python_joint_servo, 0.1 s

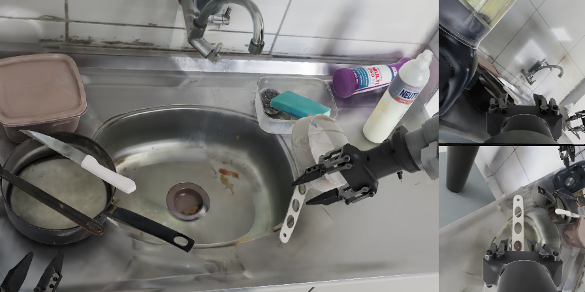R joints 63 25 -123 107 2 31 -25, 412 -165 268, 9 60 -79, 49 67 56, 45. L joints 116 -69 -49 -116 -62 0 38, 310 251 278, 92 -40 -1, -29 -69 66, 62. Camera -2 203 976, 56 -26 -78, -15 -97 21
right.servo_j([1.098, 0.441, -2.141, 1.866, 0.042, 0.540, -0.444])
right.gripper.move(0.045)
left.servo_j([2.023, -1.199, -0.862, -2.016, -1.080, -0.003, 0.658])
left.gripper.move(0.062)

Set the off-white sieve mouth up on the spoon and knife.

right.servo_j([0.985, 0.468, -2.036, 1.914, -0.026, 0.516, -0.301])
right.gripper.move(0.000)
left.servo_j([1.969, -1.212, -0.815, -1.989, -1.292, 0.148, 0.669])
